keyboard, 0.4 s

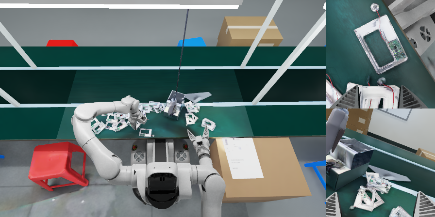R 265 1179 534, -2 36 93, 93 -34 15, 119. L -178 1315 620, 0 100 0, -53 0 -85, 62. Camera 1359, 2 86 51, 100 -2 0

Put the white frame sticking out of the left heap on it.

L> d1 r4 s1 x4
